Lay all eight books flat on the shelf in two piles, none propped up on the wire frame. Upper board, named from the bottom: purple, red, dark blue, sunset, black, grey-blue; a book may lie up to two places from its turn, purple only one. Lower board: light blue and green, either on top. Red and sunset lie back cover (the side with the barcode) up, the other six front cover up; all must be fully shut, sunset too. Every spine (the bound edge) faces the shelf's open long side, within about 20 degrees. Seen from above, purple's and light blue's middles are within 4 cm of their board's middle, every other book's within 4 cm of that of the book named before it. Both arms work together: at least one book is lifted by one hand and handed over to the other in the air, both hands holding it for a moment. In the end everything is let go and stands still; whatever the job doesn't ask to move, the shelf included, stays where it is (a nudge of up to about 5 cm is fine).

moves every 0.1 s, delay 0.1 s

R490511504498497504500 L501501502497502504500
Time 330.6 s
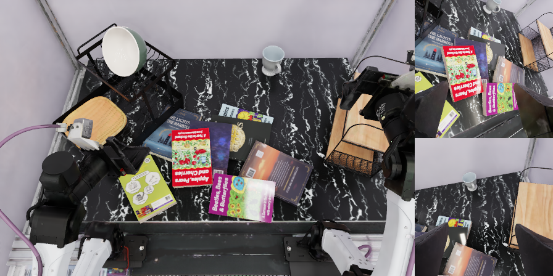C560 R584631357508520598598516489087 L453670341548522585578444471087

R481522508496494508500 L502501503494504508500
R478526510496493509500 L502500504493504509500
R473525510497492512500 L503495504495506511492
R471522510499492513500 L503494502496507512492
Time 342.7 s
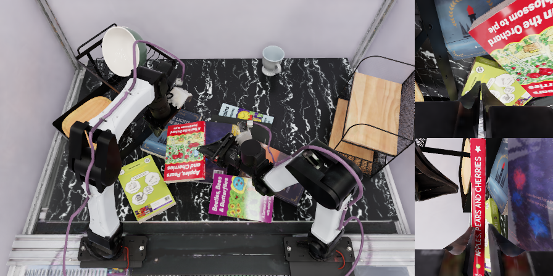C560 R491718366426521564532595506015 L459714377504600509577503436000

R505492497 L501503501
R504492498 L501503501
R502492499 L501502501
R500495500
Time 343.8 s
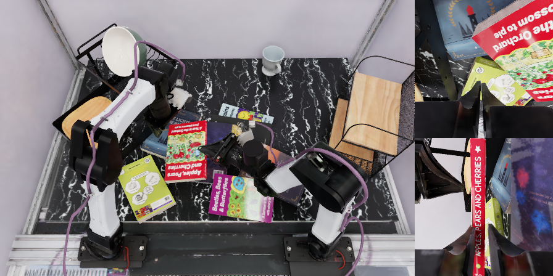C560 R492717365426519564531595507015 L459715377504600508577502436000

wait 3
R506492503505502497490 L506496486501497494500
R512485506510503494490 L512491473501494489500
R513483507511504494490 L512491471501494489500
R516478509514505492490 L517484465502492485514
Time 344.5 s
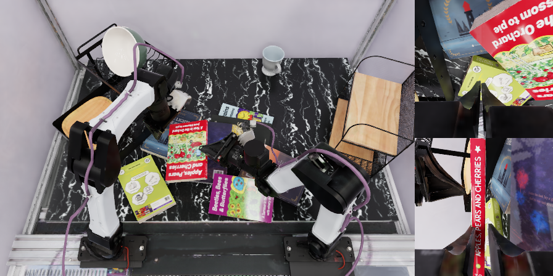C560 R494715365427518565532594509015 L459716373505600507578500438000

R518479510515507490490 L523483464503492482509
R522484511515508488490 L524488458501491481508
R525484512515509487490 L527489455501490479509
R527484513515510486490 L529490456501490478511
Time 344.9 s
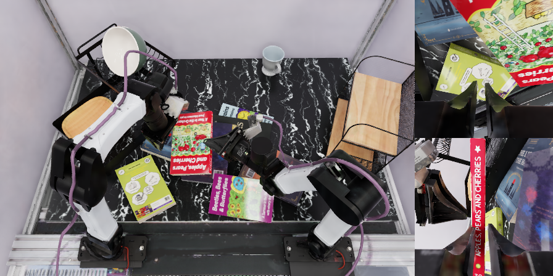C560 R497707367429512569535591520015 L461712364514599509582493443009

R527486512514510485490 L530492458501490478509
R528487511514511484490 L533494459500490478515
R528488510514511484490 L535496460500490478514
R529490510513512484490 L535498461499490478510
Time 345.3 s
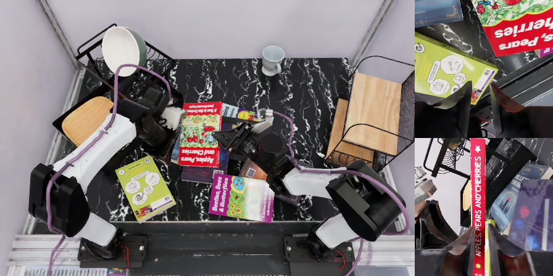C560 R505699370436507576546583532015 L468710349531594512584479451028

R530492510512512483490 L536501462499490478517
R530491510511512483490 L537504465498490478516
R531491510511513483490 L539506465498491478512
R524497508508510486490 L531504477498493482500
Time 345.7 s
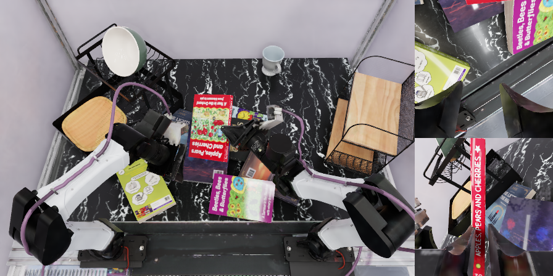C560 R512693371443503582557573538015 L476711336544589514584465458049

R527497508508511484490 L533509482498492481513
R531496509508513482490 L536514486498492479513
R530497508507513483490 L532516487498493481510
R536491509508515481490 L533515493498493479500
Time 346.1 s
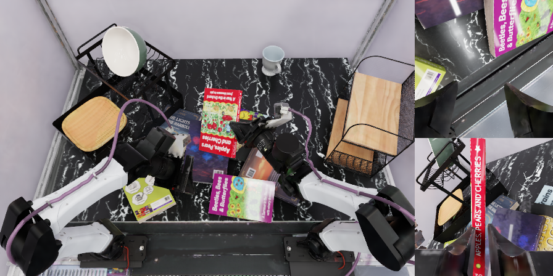C560 R518689373450501586567563539015 L482717329553584514581454465062

R539490511508517479490 L534511505500492477500
R544492513506519475490 L532513512501491475500
R547489515506520473490 L529513514502492475500
R545488519502521472490 L526509519503493475500
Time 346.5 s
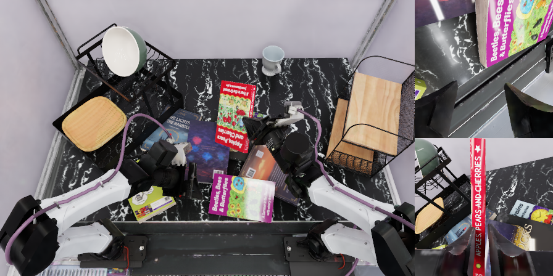C560 R528686374461500592581548534015 L488724328563576517577442473062

R543485523500521472490 L522507521504493476500
R539484526496521473490 L517502523505493476500
R537487527493521473490 L514500521506494477500
R535493529489521473490 L512497518507496478500
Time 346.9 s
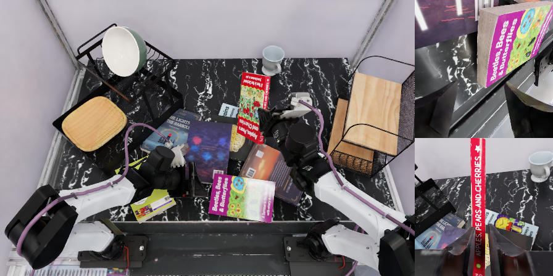C560 R539681380478505597594529520015 L492731333572566523569431480062

R533500531486521473490 L511496517507497478500
R534503530484520473490 L514496513508500480500
R535501528484520472490 L517496511508502481500
R537493524485520471490 L516491507508503485500
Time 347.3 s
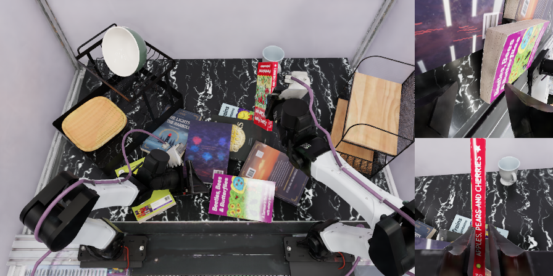C560 R546678390496518598599511502015 L493735337578556528561423482062

R539486521487519470490 L512486504507503488500
R542481516488519469490 L507484501506502490500
R545478512489519468490 L504488498504502493500
R547478507488519468490 L502491496503502494500
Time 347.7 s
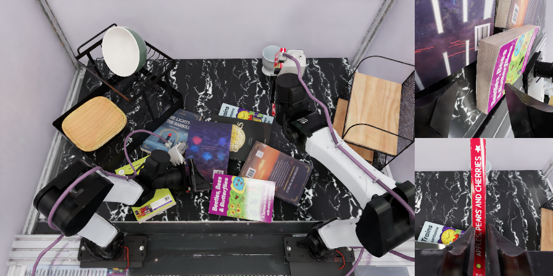C560 R554673397515525596599490487015 L497734339582549529555420479062

R547479504487518467490 L501493495502502495500
R548482501485518467490 L501494495502502496500
R549484499484519467490 L501494498502501497500
R548490497482519468490 L501495500502501498500
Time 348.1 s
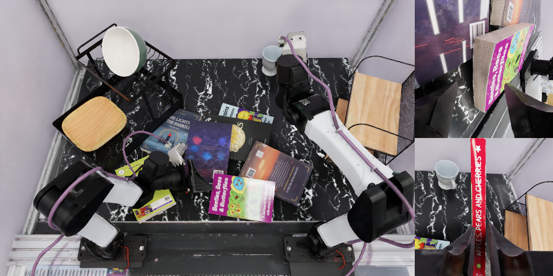C560 R564666401533525591591467476015 L497733338584546528553418477062

R547493496481520469490 L500496501
R546498494479520470490 L500498501
R545500494478520470490
R545504492477520471490
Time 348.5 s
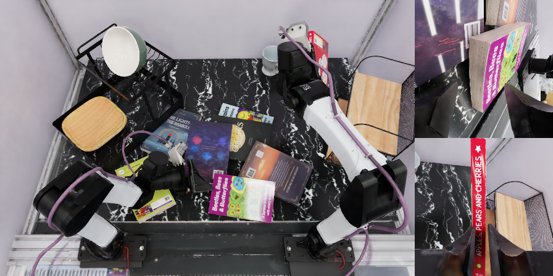C560 R575664403551526582578445469015 L497732338585544528551417476062

R544506491476520472490
R543507490475521472490
R542508490475521473490
R541509488474521473490
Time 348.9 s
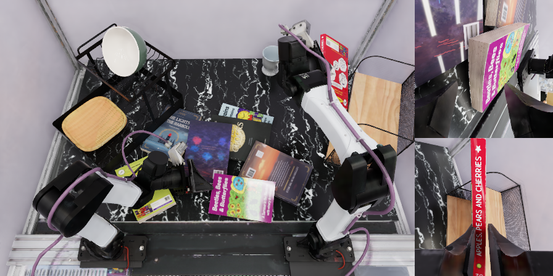C560 R585667405567527569562428469015 L497732338585544528551417476062

R541511487473521473490
R541512485472520473490
R540512485472520473490
R540515483473519475490
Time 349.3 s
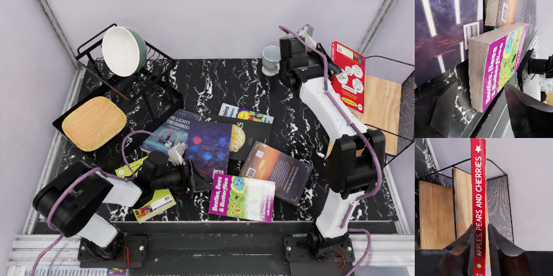C560 R594673406579527556547416474015 L497732338585544528551417476062

R539517482475518477490
R536519480480514481490
R533523477484511484490
R528524477486508487490
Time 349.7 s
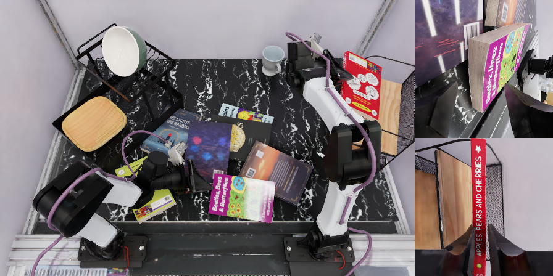C560 R606681405588523541532407483015 L497732338585544528551417476062

R523516479490506489490
R516501483493505491490
R513496485495505492490
R511494486495504494490
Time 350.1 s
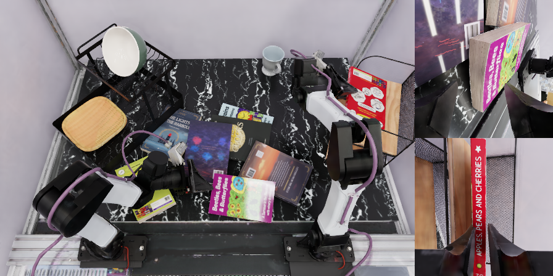C560 R613692402590521538527404489015 L497732338585544528551418476062

R510495485495504494490
R509499484494504495490
R508501485494504495490
R507502486494504496490
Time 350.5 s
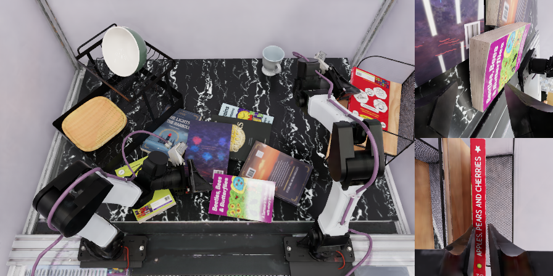C560 R615692401591519538525404488015 L497732338585544528551418476062

R508504486494504496490
R508506486495505497490
R509508486495505497490
R507507487496505498490
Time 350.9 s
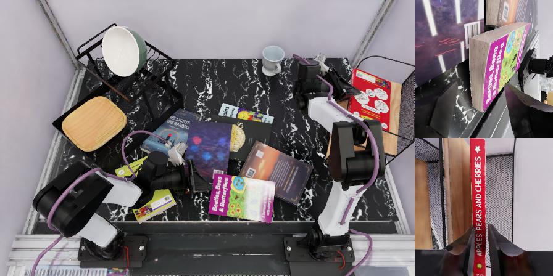C560 R615693401591518538524403489015 L497732338585544528551418476062

R507507487495505498490
R506506488495504498490
R505506488495504498490
R505506488495504498490
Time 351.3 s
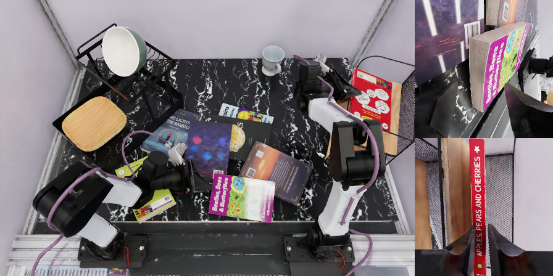C560 R616693400591517538523403489015 L497732338585544528551418476062

R505505488495504499490
R504505488496504499490
R504504489496504499490
R502503491497504499490
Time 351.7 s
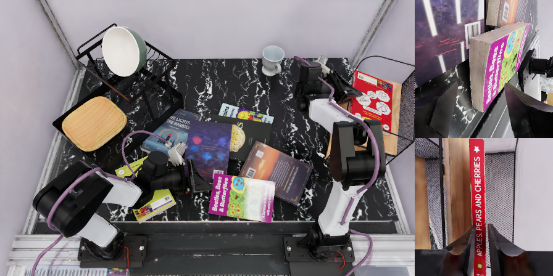C560 R617694399591518536523403491015 L497732338585545528551418476062

R501501494498503499490
R500500496
hold
hold
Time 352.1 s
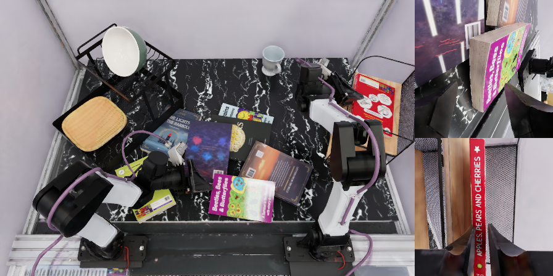C560 R617694397593518533522403492015 L497732338585545528551418476062

hold
R499499502
R499499502
R499499502
R499499502
R499499502
R499499502
R499499502
R499500502501499501519
R499500502501499503519
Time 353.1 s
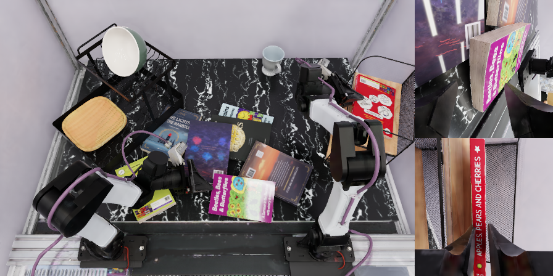C560 R618694397593518533521403492015 L497732338585545528551418476062

R499500502502499504520
R500499503501499504500
R500496505502498505500
R500494506502498506500
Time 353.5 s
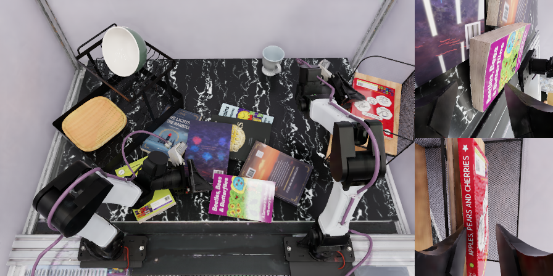C560 R617696396593520532524403491036 L497732338585545528551418476062

R500495506502497506500
R500495506502497506500
R500495505502497507505
R500494505503497508505
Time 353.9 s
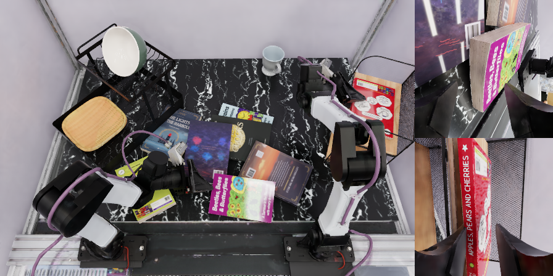C560 R618696396592523531527404489036 L497732338585545528551418476062

R500494505503496509505
R500496505503496510500
R500496505503496510500
R499497505503496511500
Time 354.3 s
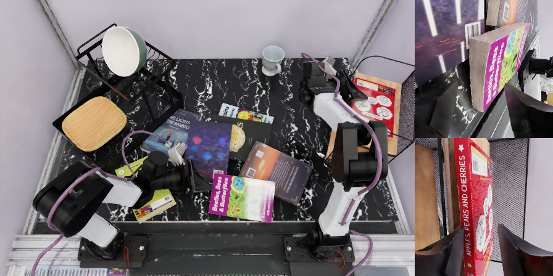C560 R618696396591527532532406487041 L497732338585545528551418476062

R499497505503496511500
R499497505504496511500
R499497505504496511500
R499497505504496512500
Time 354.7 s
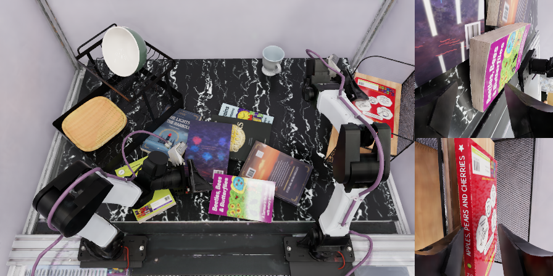C560 R619696396588533533540410483041 L497732338585545528551418476062

R495497506503496511500
R491497508503496511500
R480496511502496508500
R471496514501496506500
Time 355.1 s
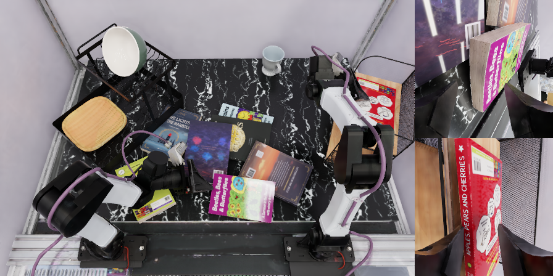C560 R618696396585540534548414480042 L497732338585545528551418476062

R461495518500497504500
R451499521498496502500
R461506516496497501500
R464514499493498503500
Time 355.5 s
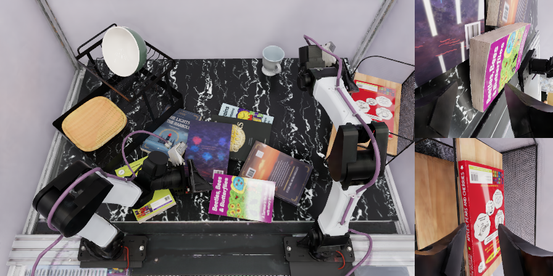C560 R608691402582541539553419476042 L497732338585545528551418476062

R466518486492498505500
R472515486493498505500
R471518480493496509495
R473521473493495513495
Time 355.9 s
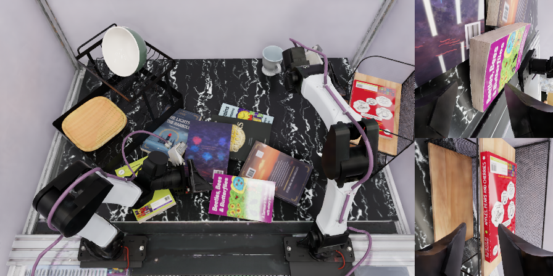C560 R599694400580546538556420478041 L497732338585545528551418476062

R474524466493495516500
R472525459493495518491
R469524458494495519491
R469526458494495520494
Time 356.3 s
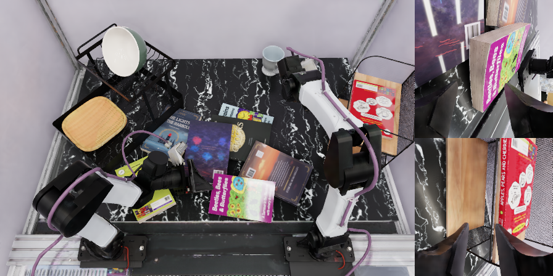C560 R594698391574556538565427481032 L497732338585544528551418476062

R468528458492496520491
R467528458492497520491
R467527458491497520493
R466528455490498520491
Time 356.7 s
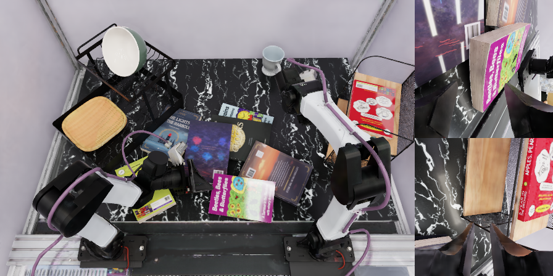C560 R587703381565566538575437482021 L497732338585544528551418476062

R466527454489498520491
R466525454489499519493
R466525452488499519495
R467524451487500518500
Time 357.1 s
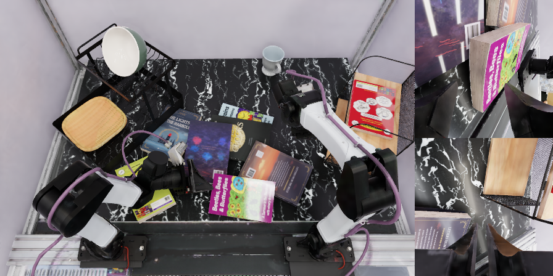C560 R579708370553577535585450483012 L497732338585544528551418476062

R468524450486500518500
R467522450486500518496
R466522449485500518500
R465521449485500517500
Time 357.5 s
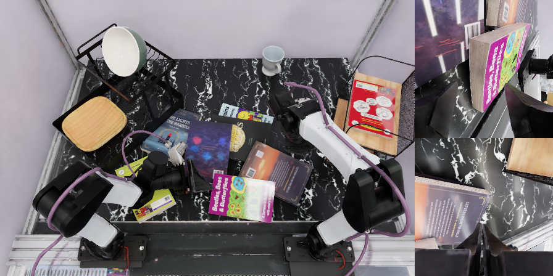C560 R570713357539587529592465483000 L497732338585544528551418476062

R464519449485500518500
R463518448485500518500
R464516449485501518500
R463516449485501518500
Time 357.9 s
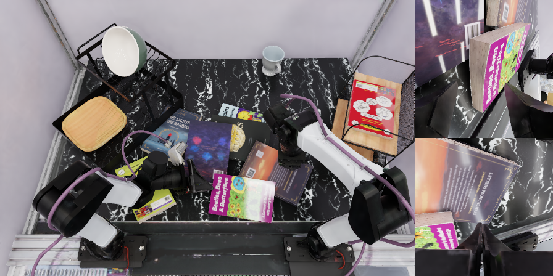C560 R561717346525594522596478483000 L497732338585544528551418476062

R463516449484501518500
R465516450483501517500
R467522453484501516500
R471525459485501514500
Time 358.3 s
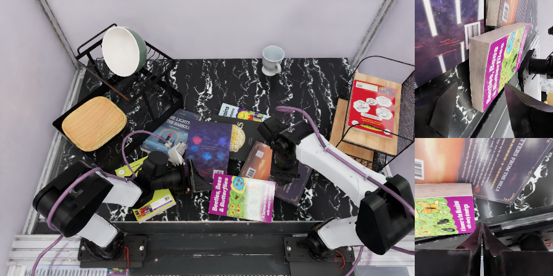C560 R552720335511598513598491481000 L497732338585544528551418476062

R476525466487500512500
R481524478491499509500
R486523486493498507500
R490520489495496505500
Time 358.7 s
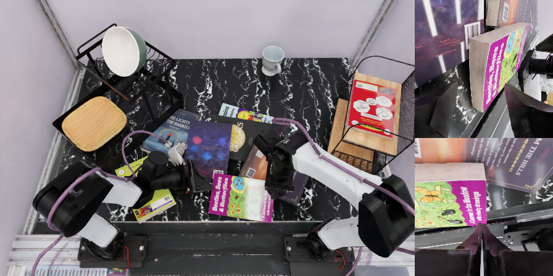C560 R547726328504600506597498477000 L497732338585544528551418476062

R493515490494496504500
R494511490494495503500
R495508489494495502500
R497508488493495501500
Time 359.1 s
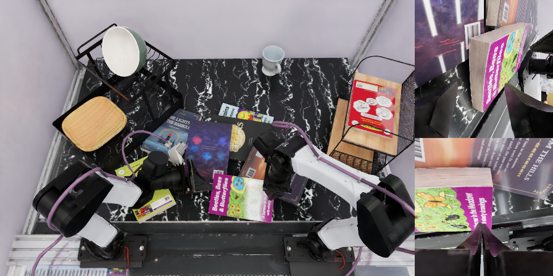C560 R546729329501600507597501477000 L497732338585544528551418476062

R498508487493495501500
R498508486493495501500
R498511487493495501500
R498512491495496501500
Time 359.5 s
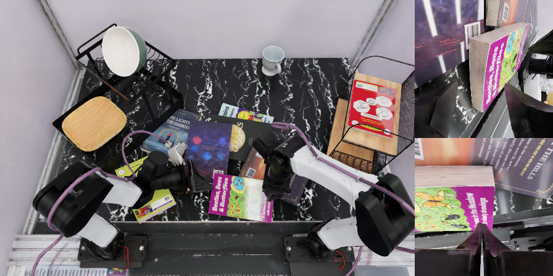C560 R545730327500600504597501477000 L497732338585544528551418476062

R499508496497497501500
R499507499
R499507500
R500508500
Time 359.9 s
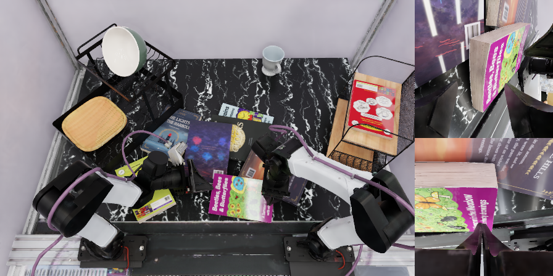C560 R545733325499600501598501479000 L497732338585544528551418476062

R500509500
R500509500
R500508501
R500506500
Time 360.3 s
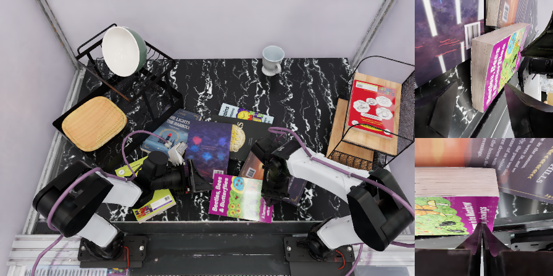C560 R545735325499600500598501479000 L497732338585544528551418476062

R500506500
R501506500
R501506500
R501506500
R501506500
R501506500
R501506500
R501506500
R501506500
R501506500
R501506500
R501506500
R501506500 L502501499499500499500
R501505500 L504503498498501499500
R501506500 L506504498497502498500
R501506500 L507505497496502498500
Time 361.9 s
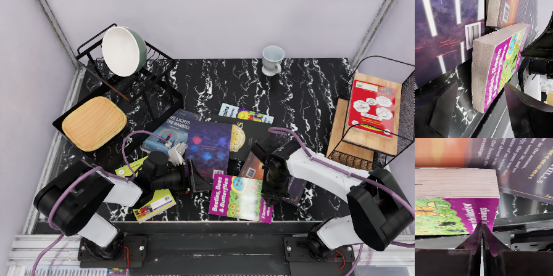C560 R545735325499600500598501479000 L497733338585545528551418476062

R501506500 L509502496496503496500
R501505500 L510500495496504495500
R501505500 L511500494496504495500
R501506500 L511500493496504495500
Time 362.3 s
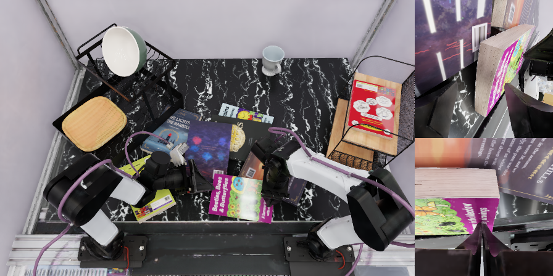C560 R545735325499600500598501479000 L498735339585545527551416480062

R501505500 L512500493496505495500
R501506500 L512500491496505495500
R501506500 L509501491496505497500
R501506500 L506501490497504498500
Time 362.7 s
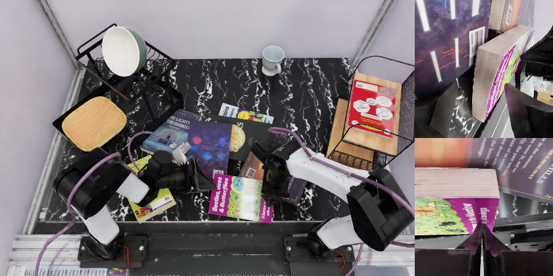C560 R545735325499600500598501479000 L501736339587543525547414481062

R500505500 L504501490497504499500
R501506500 L503501491497503499500
R501506500 L508501491497505499500
R501505500 L513501491498506499500
R501506500 L517501491498507499500
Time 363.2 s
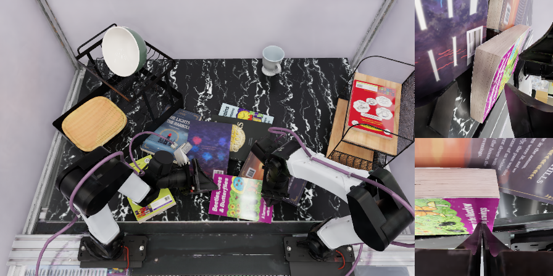C560 R545735325499600500598501479000 L502736339588542523546413481062

R501506500 L518502492498507500500
R501506500 L517502493498506500500
R501506500 L516503494498505500500
R501506500 L515504493498504501500
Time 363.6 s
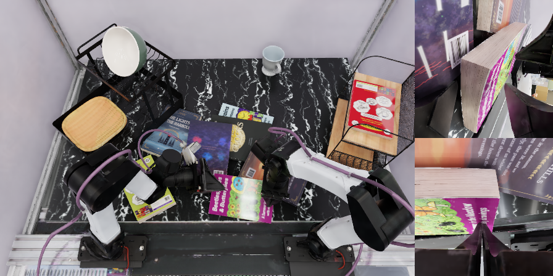C560 R545735325499600500598501479000 L508735338589541518544413478062

R501505500 L515504494497503501500
R501506500 L511503495
R501506500 L505504497
R500496500 L503503498498499502485
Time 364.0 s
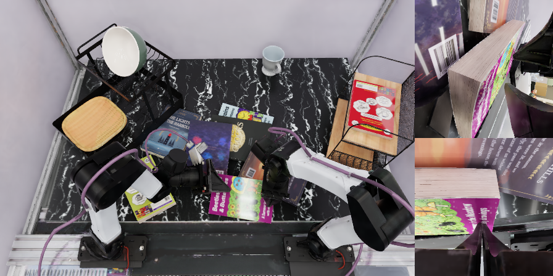C560 R545735325499600500598501479000 L511736337590540515543413477062

R500487499 L502503498499499501485
R499474496 L503501498499500501460
R497461494 L505498497500501499460
R496451494 L504497499500500499460
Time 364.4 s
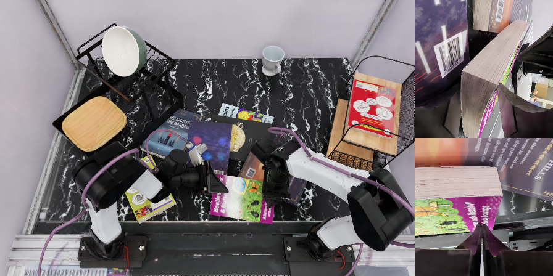C560 R545733324500600499598500480000 L511737337590542515544413478041

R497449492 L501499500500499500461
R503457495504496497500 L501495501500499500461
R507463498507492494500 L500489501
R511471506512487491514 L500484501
